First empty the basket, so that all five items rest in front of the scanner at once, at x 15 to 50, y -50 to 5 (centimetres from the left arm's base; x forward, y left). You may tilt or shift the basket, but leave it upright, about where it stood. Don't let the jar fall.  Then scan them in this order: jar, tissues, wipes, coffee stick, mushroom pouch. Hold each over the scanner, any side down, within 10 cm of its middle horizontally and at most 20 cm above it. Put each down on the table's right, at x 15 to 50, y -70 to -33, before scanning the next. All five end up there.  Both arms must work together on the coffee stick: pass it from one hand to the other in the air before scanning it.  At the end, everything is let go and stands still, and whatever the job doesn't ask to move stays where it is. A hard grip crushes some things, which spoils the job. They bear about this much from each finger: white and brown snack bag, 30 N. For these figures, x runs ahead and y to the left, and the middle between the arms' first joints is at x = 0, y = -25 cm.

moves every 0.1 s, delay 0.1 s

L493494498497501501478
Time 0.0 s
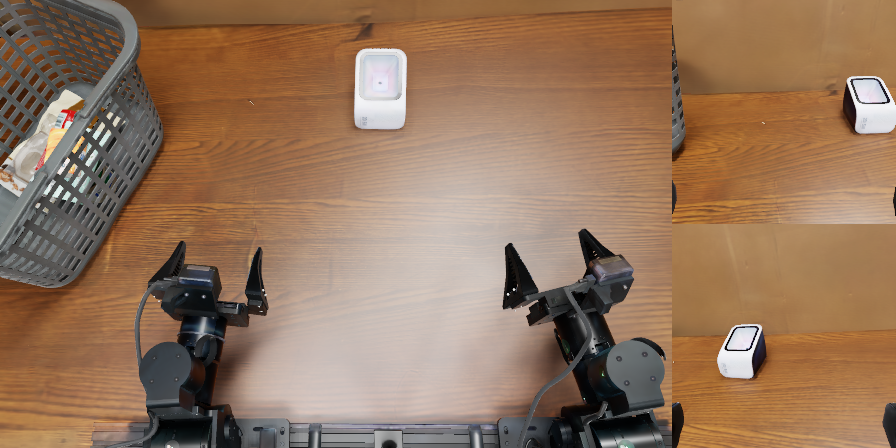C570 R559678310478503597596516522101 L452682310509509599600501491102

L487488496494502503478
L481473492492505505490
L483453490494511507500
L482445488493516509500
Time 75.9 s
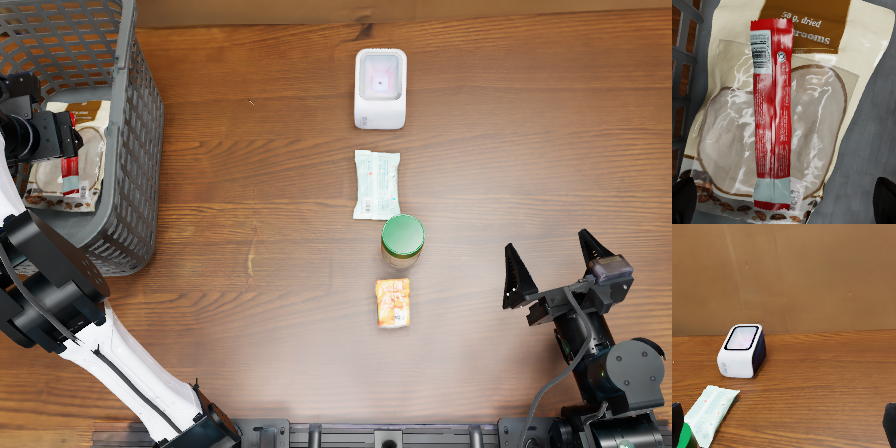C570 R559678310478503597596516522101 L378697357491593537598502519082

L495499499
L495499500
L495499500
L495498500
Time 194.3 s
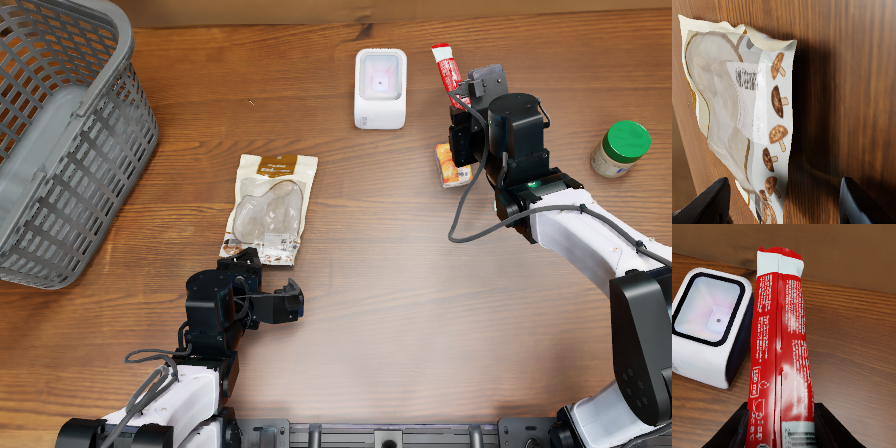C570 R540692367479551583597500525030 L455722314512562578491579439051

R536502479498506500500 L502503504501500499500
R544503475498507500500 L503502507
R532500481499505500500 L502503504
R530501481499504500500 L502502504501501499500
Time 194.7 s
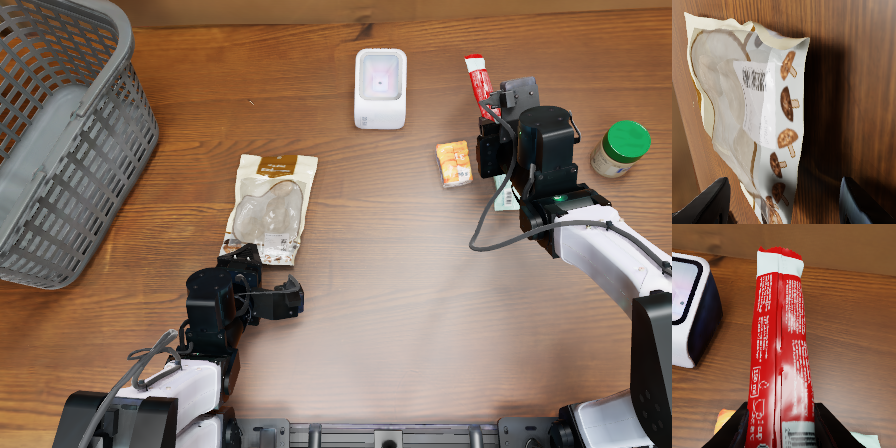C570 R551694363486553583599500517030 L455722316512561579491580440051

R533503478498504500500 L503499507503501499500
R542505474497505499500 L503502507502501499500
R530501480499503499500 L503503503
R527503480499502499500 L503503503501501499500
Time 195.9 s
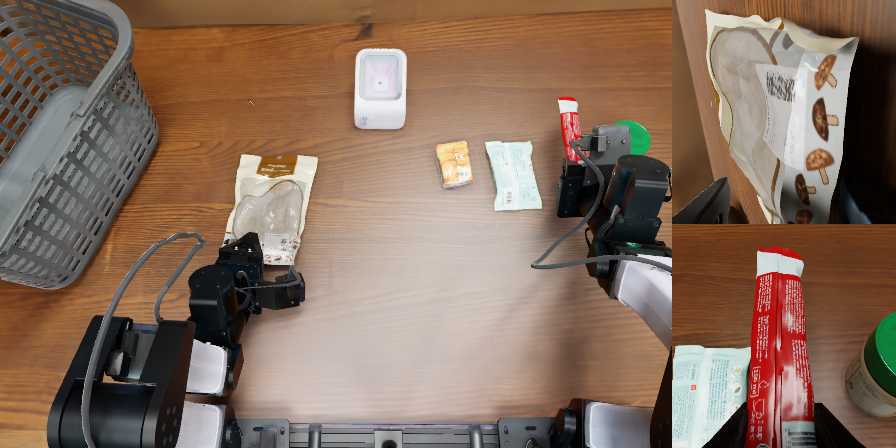C570 R583704348501558582600499499030 L455722321512552584492585448051

R511546483496498500500 L504502505502501498500
R508540485498498500500 L504503504
R505535486498498500500 L504503504501501498500
R503527486497498501500 L504501504
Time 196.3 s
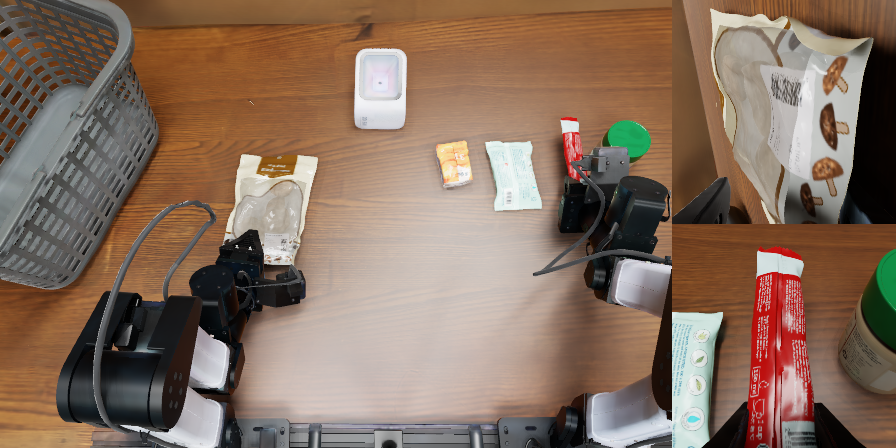C570 R587717346502558581600499499030 L455722323512550586492587451051

R502521488498498501500 L504502504501501498500
R501517490 L505501505502501498500
R500518489 L505502505
R500518488 L505502504
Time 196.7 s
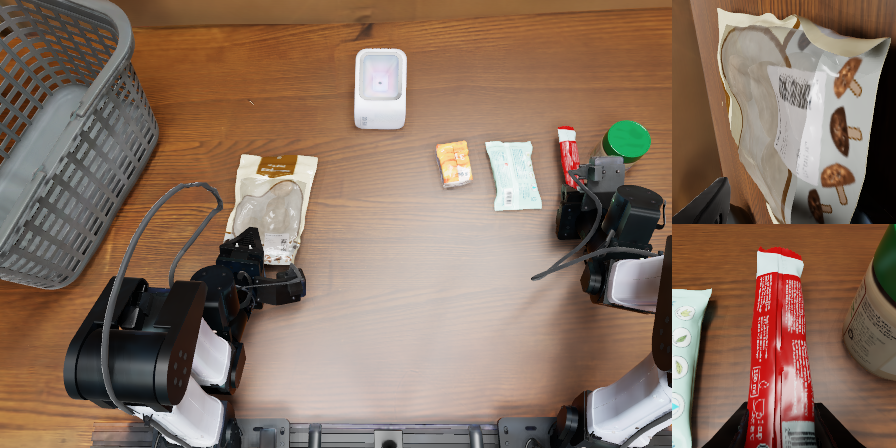C570 R587723346501559581600499499030 L455722323512548587492588452051

R501514489 L504500505502501498500
R501510489 L505499508503501498500
R501506489 L505502508503501498500
R501504490 L505501510504501498500
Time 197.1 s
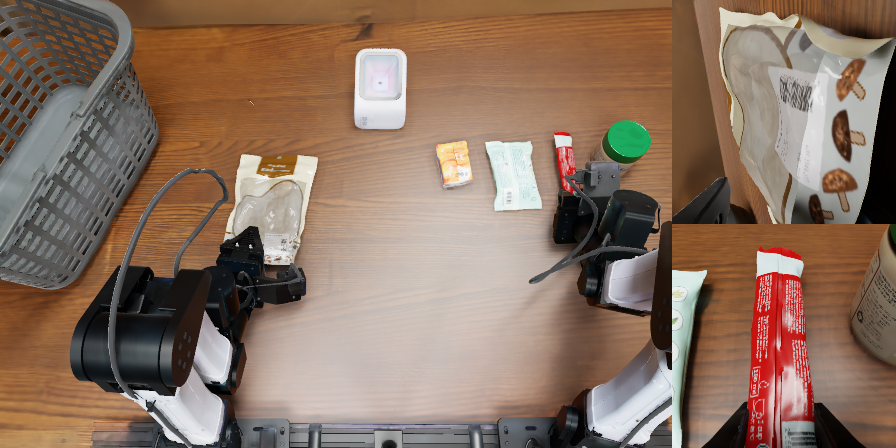C570 R587726346501559580600500499030 L455722324512546588493589454051

R501504490 L505501511504501498500
R501503490 L505501509503501498500
R501504490 L505500509502501498500
R500502493 L505499508
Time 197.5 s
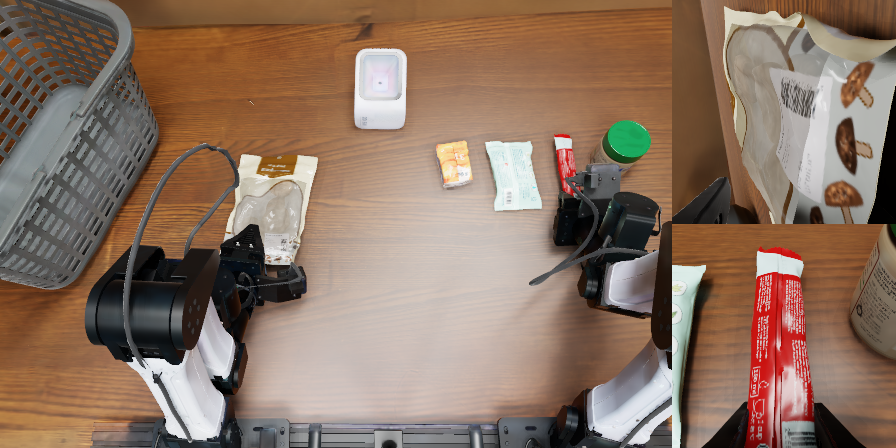C570 R587727344500560580600500500030 L455723325512544589493590457051

R500500497 L505498508
L505498507
L504499507
L504499505
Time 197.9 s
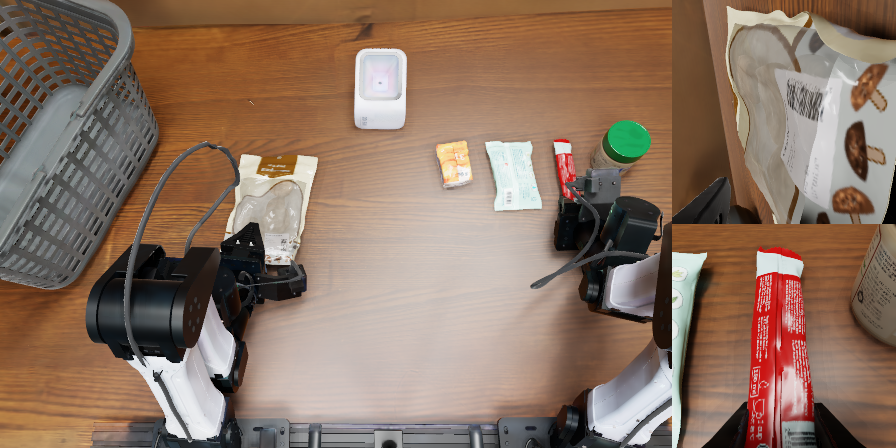C570 R587728343500560580600500500030 L455722326512543590493590458051

L503501502
L503500501
L503501500
L502501500
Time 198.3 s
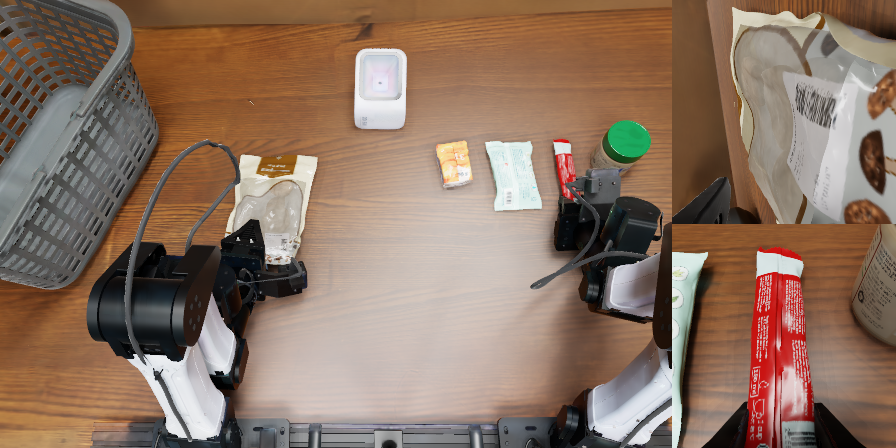C570 R587728343499560580600500501030 L456722327513542590494591458051

hold
hold
hold
hold
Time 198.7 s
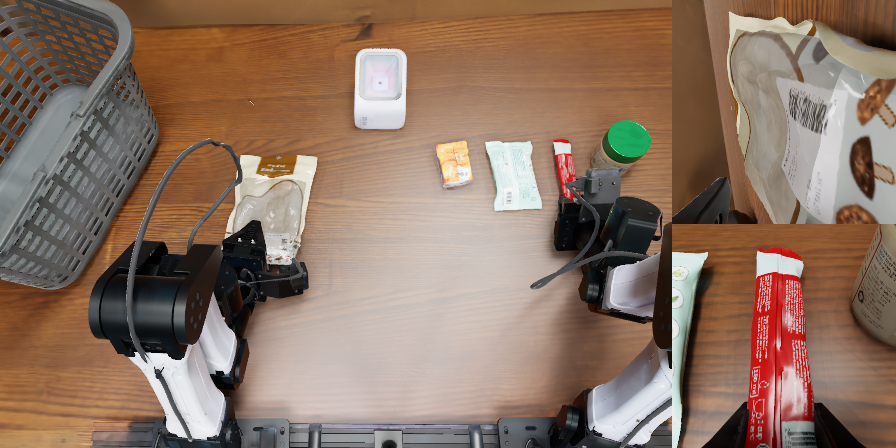C570 R587728343499560580600500501030 L456723327513543589494590458051

hold
hold
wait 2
R500499500500500500515 L500499500500500500495
R500499500500500500515 L500499500500500500495
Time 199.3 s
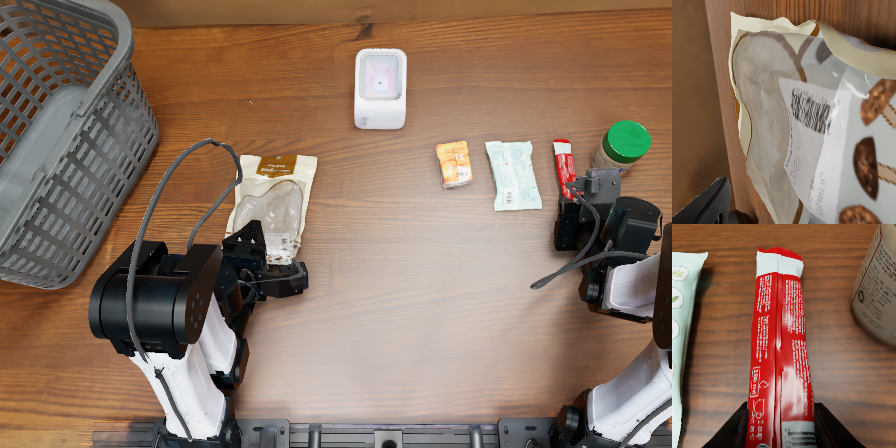C570 R587728343499560580600500501032 L456723327513542590494591458050

R500499500500500500509 L500499500500500500493
L500499500500500500493
L500499500500500500493
L500499501501500500493
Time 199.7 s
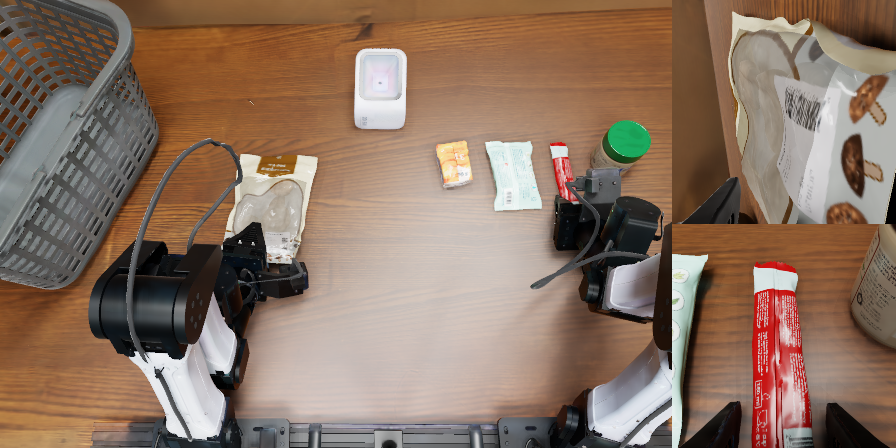C570 R587727343500560580600500501044 L456723327513543589494590458040

L500498501501500500493
L500498501501500500493
L500499500500500500493
L500499500500500500493
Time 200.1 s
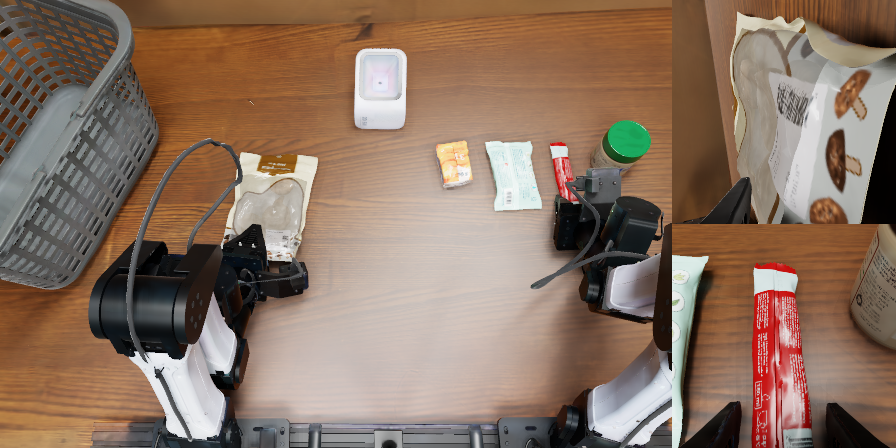C570 R587727343500560580600500501044 L456723327513542590494591458030

L500499500500500500493
L500499501501500500493
L500499501501500500493
L500499500500500500493
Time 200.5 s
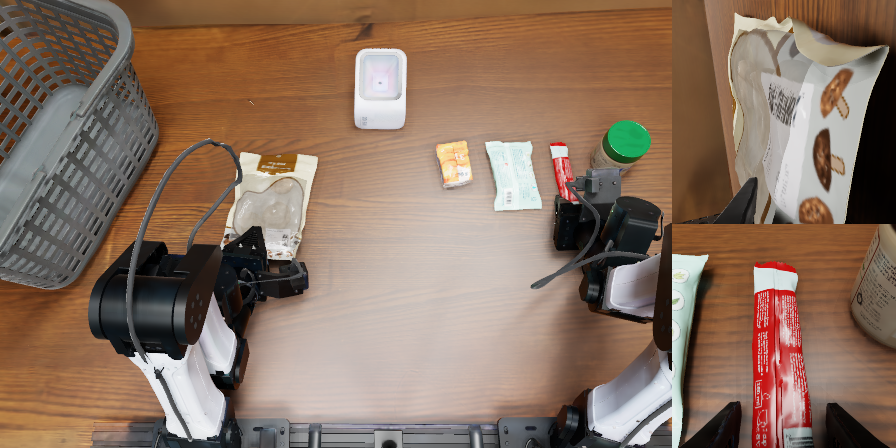C570 R587727343500560580600500501044 L456723327513542590494591458023

L500500500500500500495
L500499500500500500495
R500491496 L500500500500500500506
R500482491
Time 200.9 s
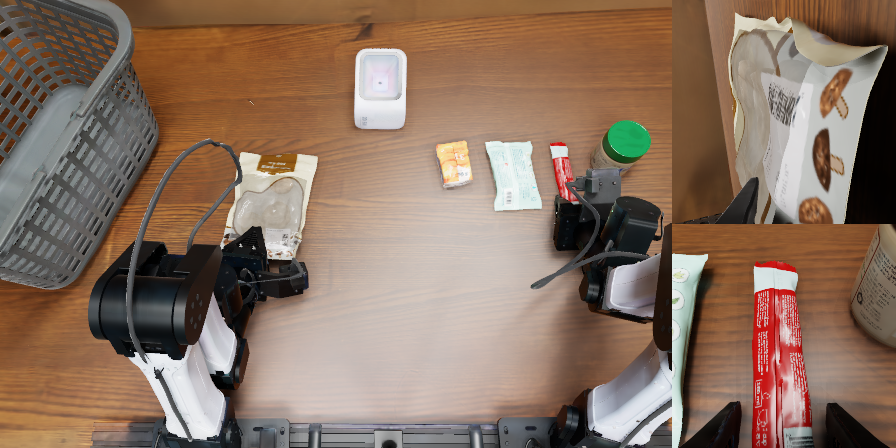C570 R587727343499561580600500501044 L456723327513542590494591458022

R502469487
R503463485502501499500
R501471490
R506472490502502499500 L500495500
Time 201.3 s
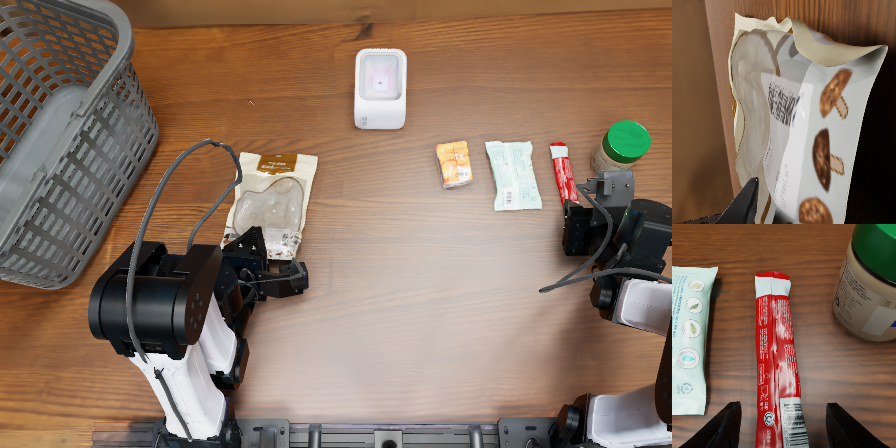C570 R588718338501561579600500499044 L456723327513542590494591458022

R512474486499503500500 L500491500
R516468486500505500500 L500488501
R522464492502506499500 L500483502
R528464496503508498500 L500480502
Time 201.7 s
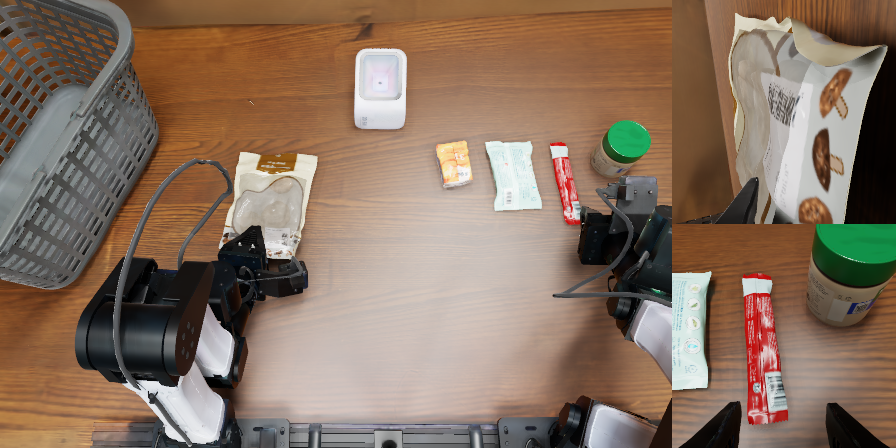C570 R592710331505564577600501493044 L456721327513544589494590456022

R533463498503510498500 L501474505503500500500
R536466498502511498500 L502468508504500500500
R539467499502512498500 L502462510504500500500
R539470499501512498500 L502458512505499499500
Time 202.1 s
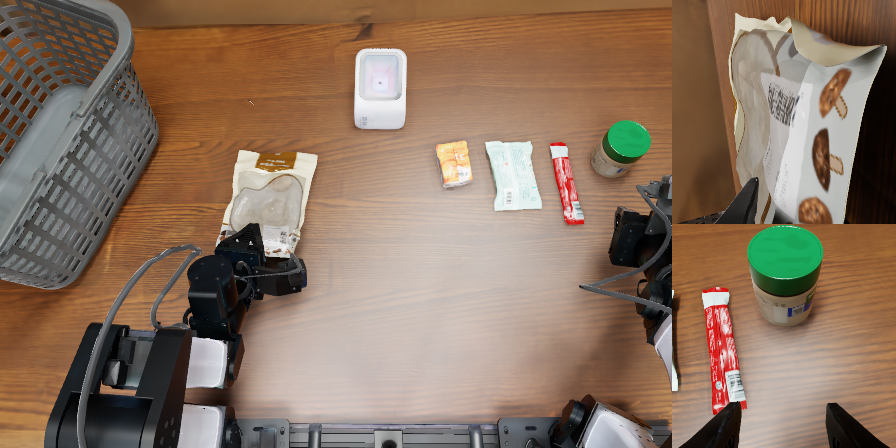C570 R602702327514565575598501480044 L456715326514547587493588454022

R536472499501512498500 L502453513506499499500
R533474500501511498500 L503451513505499499500
R533475499501511498500 L502448513504499500500
R525481501501508498500 L501459512505498500500
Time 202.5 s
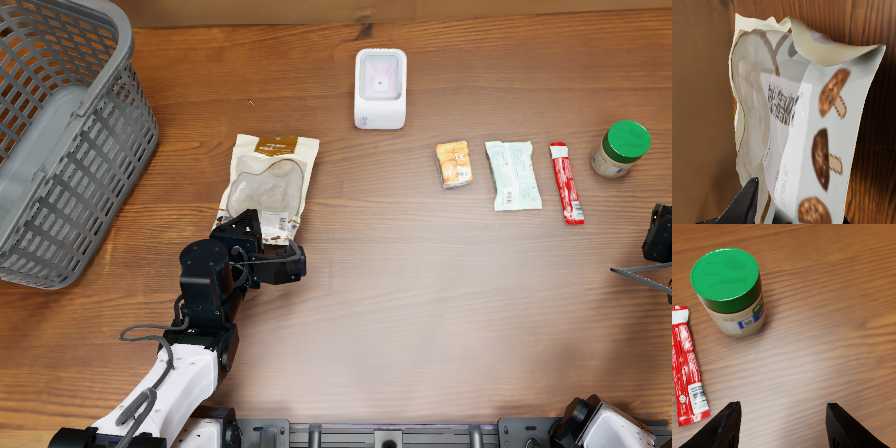C570 R612696324522566572595501469044 L458703328515546587493589454022

R521483502501507498500 L506461516505499500500
R519486501500507499500 L511466516
R523484500500508499500 L515460519502500500500
R519487502501506499500 L509465517504499500500
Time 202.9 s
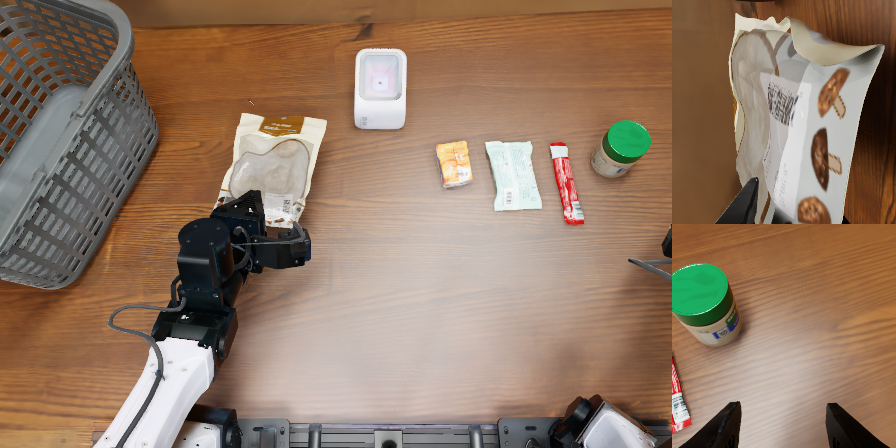C570 R618692323527566570593501463044 L462692332517546587492589455022

R513491504501504499500 L514474519504500500500
R508495504 L522485521502501500500
R507496505 L530489525500503500500
R507496505 L521491520
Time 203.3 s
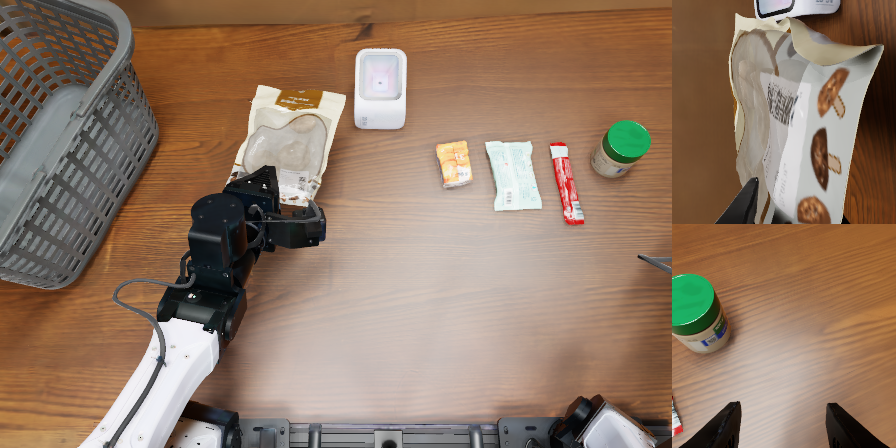C570 R620690322530566569592500460044 L469684337522543588490590458022

R507496505 L521490522501501500500
R506497503 L525491524501501500500
R504498502 L532492528501503500500
R502499501 L523493522
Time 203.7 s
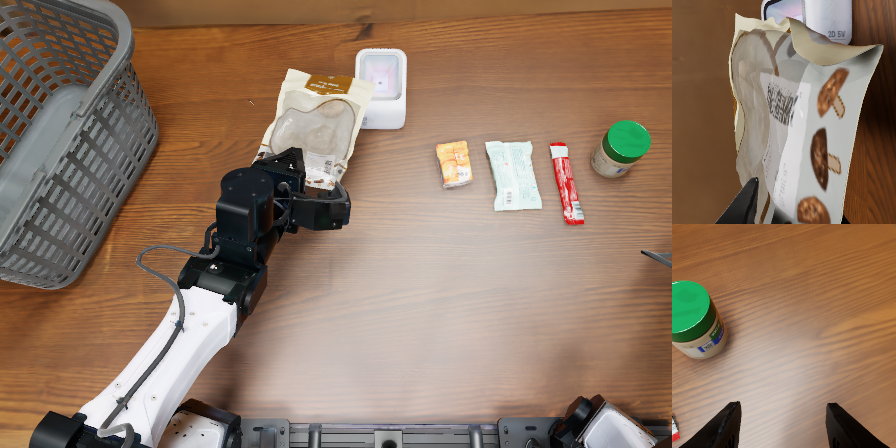C570 R621689323531565569591500459044 L479683343527543586488590458022

L521494525501501500500
L522494530501501500500
L527494535501503500500
L520496526
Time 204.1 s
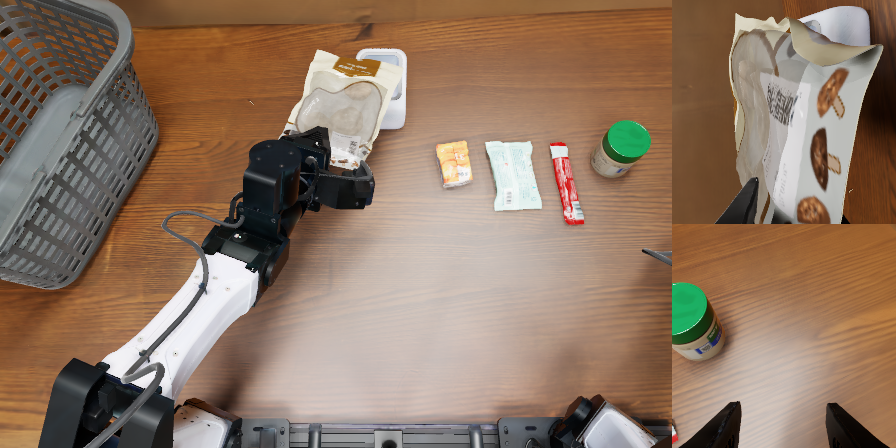C570 R622689323531565569591500459044 L487681351531543585486590459022

L516497525
L513498526501501500500
L513499527
L511500524501502500500
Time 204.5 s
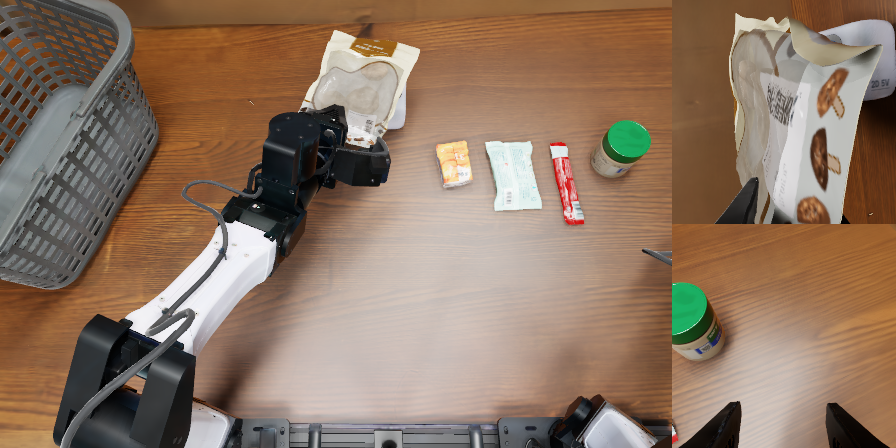C570 R622689324531565569591500459044 L492680358532543584486590459022

L509501518
L508501515
L506500515
L506500515
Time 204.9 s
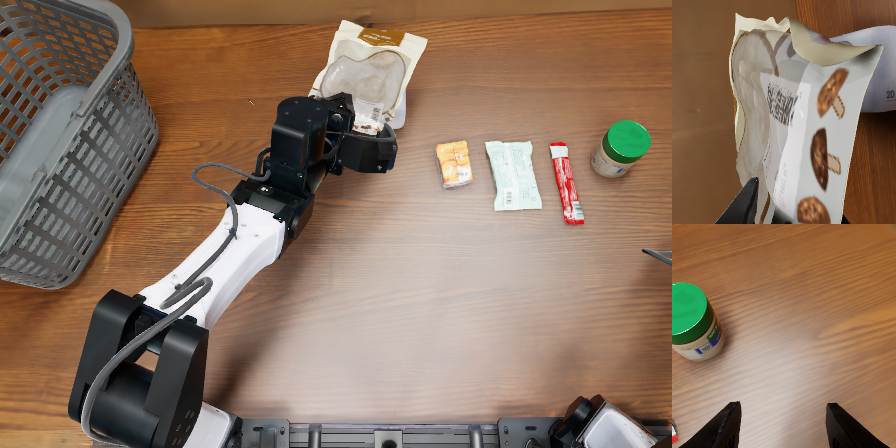C570 R622689324531565569591500459044 L495680363534543584486590460022

L505501515
L505502514500502501500
L505503514
L504503512
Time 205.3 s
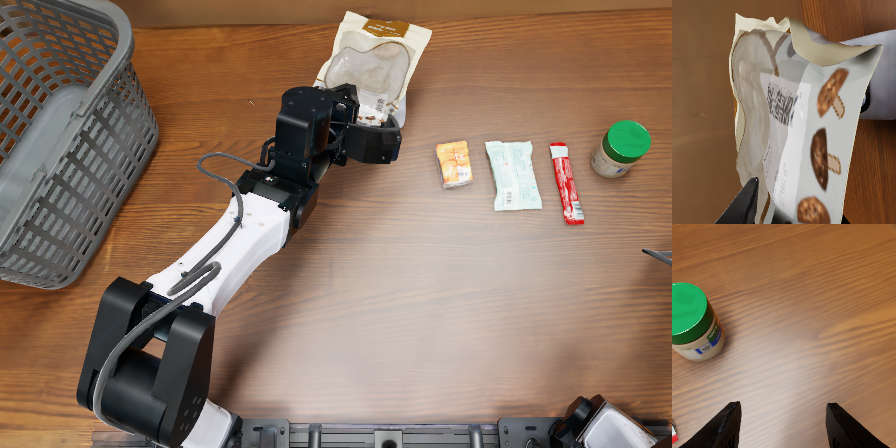C570 R622689324531565569591500459044 L497679366535542584486591460022

L502504509
L500505507
L500505506
L500505506
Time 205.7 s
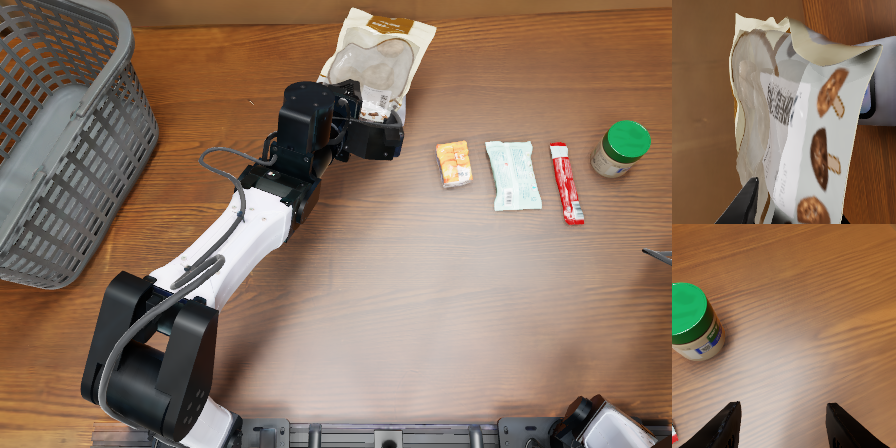C570 R622689324531565569591500459044 L498679367536542584486591461022

L500504505
L500502503
hold
hold
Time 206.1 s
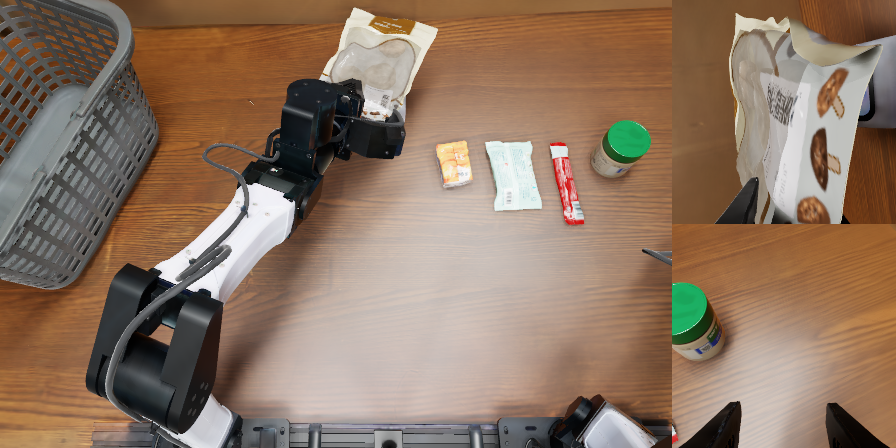C570 R622689324531565569591500459044 L498680368536543583484590460022

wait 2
L503501495500503500500
L508502489500507500500
L515504480500512500500
L519506472500516500500
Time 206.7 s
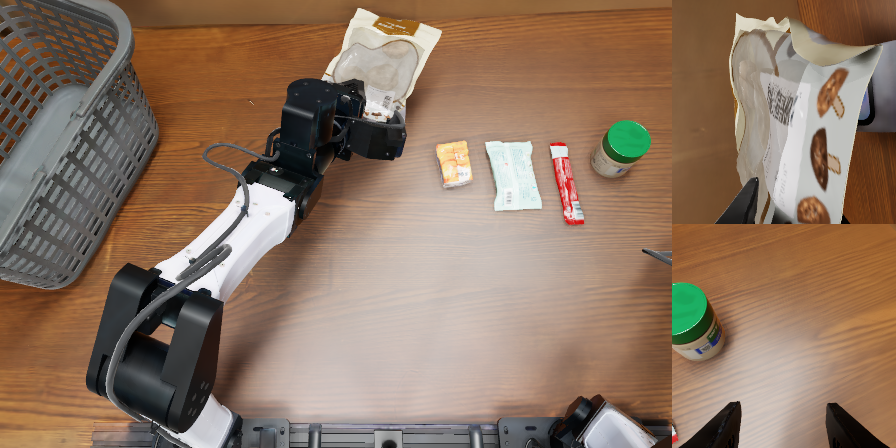C570 R622689324531565569591500459044 L500680367538543582483590461022

L523509462500520500500
L527506456501523499500
L523498464502518499500
L525497462502520498500
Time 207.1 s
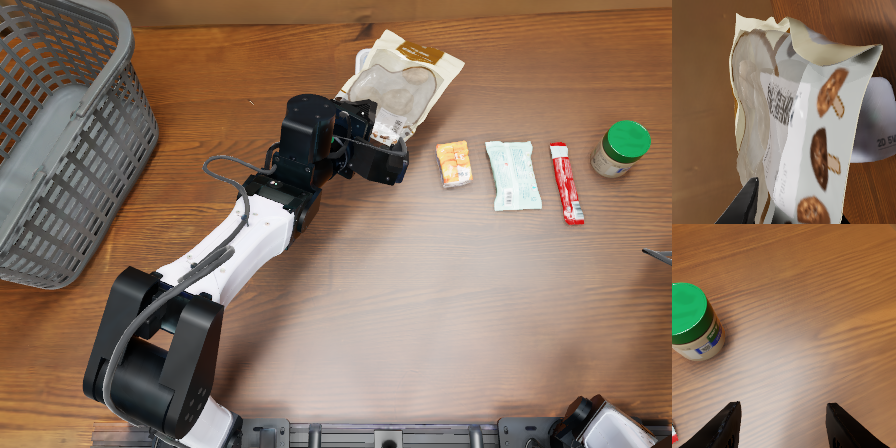C570 R622689324531565569591500459044 L505685360551544574476590463022

L526499458502521498500
L522501462501518499500
L525502460501520499500
L526501457501522499500
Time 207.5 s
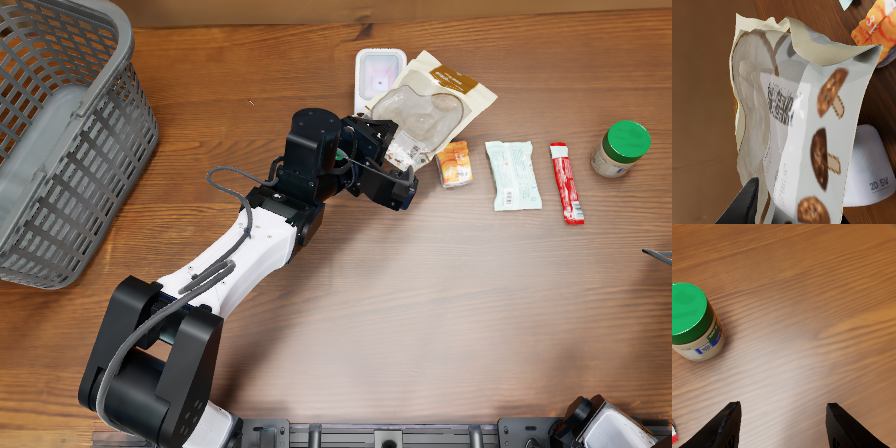C570 R622689324531565569591500459044 L512685352564543564471590468022

L521501462501518499500
L523501459501520498500
L524503456501521498500
L519502461501518499500
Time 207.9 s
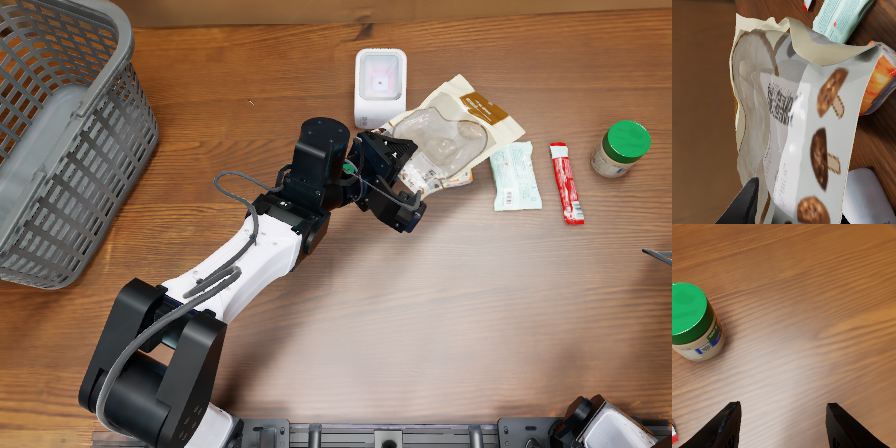C570 R622689324531565569591500459044 L519687344575542551467591474022

L521503458501520499500
L523505456501521499500
L520506459500519499500
L520512457499518500500
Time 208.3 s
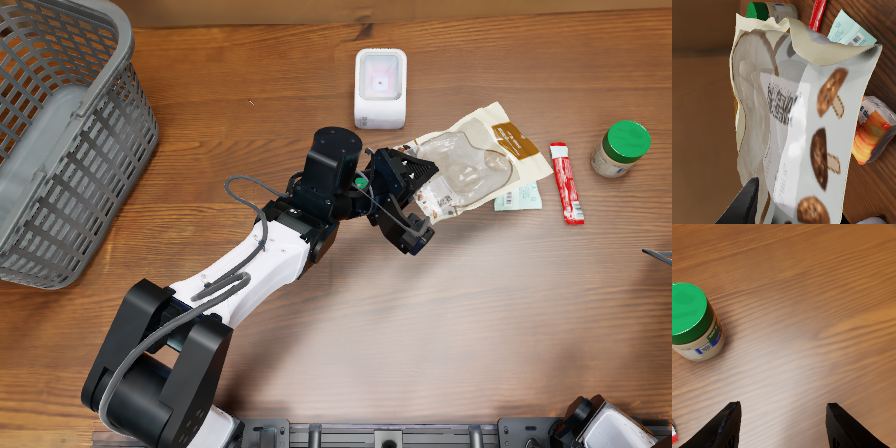C570 R622689324531565569591500459044 L526687335583540537464591482022

L520519456499518500500
L521524455498519501500
L521532456497517502500
L520538458497516503500
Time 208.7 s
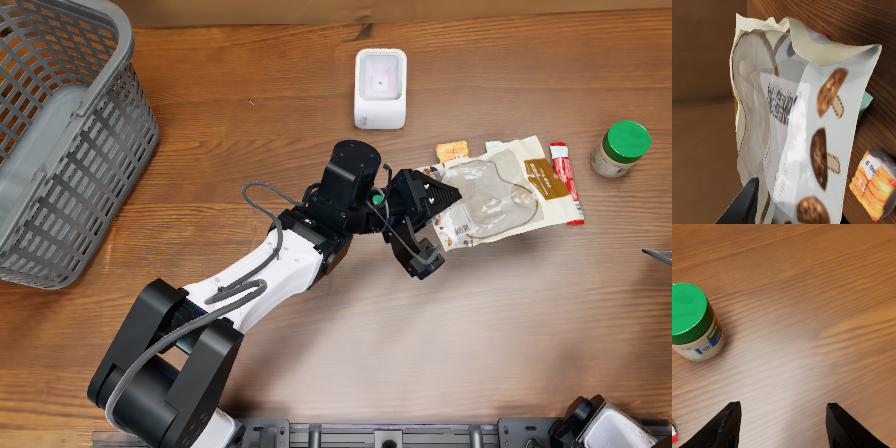C570 R622689324531565569591500459044 L533689326589539523462592490022

L520542457497515503500
L512533466496511503500
L509535468496508503500
L510537469497507503500
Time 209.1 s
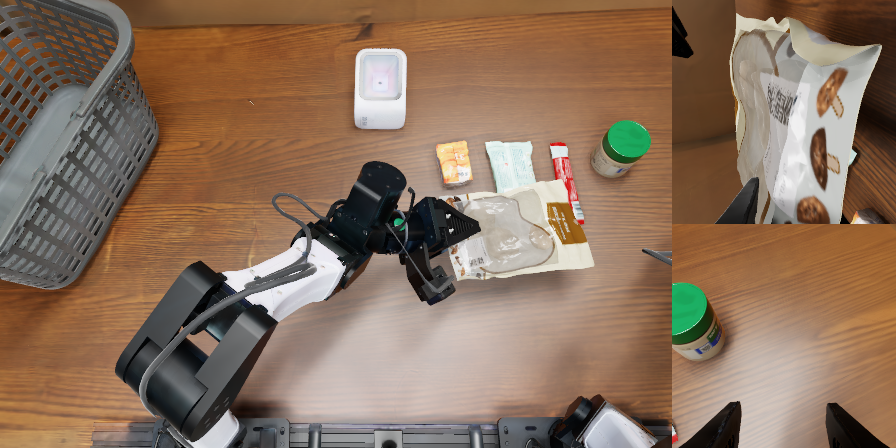C570 R622689324531565569591500459044 L540697317591540512460592495022

L512545465496508504500
L506539470495506505500
L502535476496504505500
L501531480498503503500
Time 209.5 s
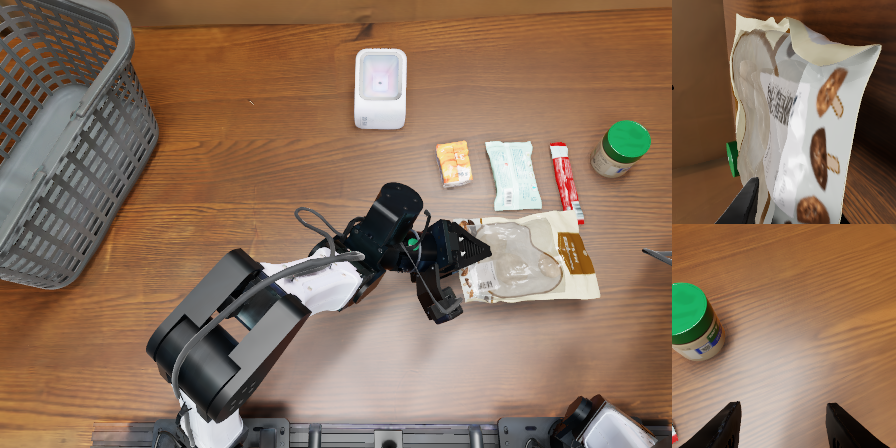C570 R622689324531565569591500459044 L545706311591541505459591497022

L501533480497503504500
L499535479496502505500
L497527483497501504500
L496523485497501504500
